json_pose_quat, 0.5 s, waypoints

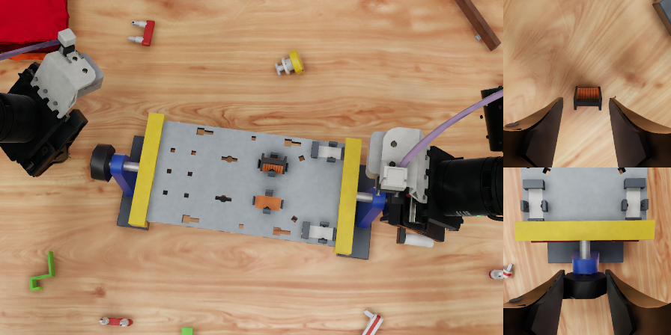R 269 -161 116, 10 70 -71, 99 -13 1, 44. L 366 277 38, 27 -30 -91, -76 -65 -1, 50. Camera 148 -1 755, 24 0 -97, 0 -100 0
{"right": {"position": [0.269, -0.161, 0.116], "rotation": [0.249, -0.693, -0.610, -0.292], "gripper": 0.044}, "left": {"position": [0.366, 0.277, 0.038], "rotation": [0.080, 0.888, -0.411, 0.190], "gripper": 0.050}}

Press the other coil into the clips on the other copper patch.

{"right": {"rotation": [0.248, -0.694, -0.610, -0.292], "gripper": 0.000}, "left": {"position": [0.365, 0.276, 0.032], "rotation": [0.086, 0.890, -0.407, 0.186]}}
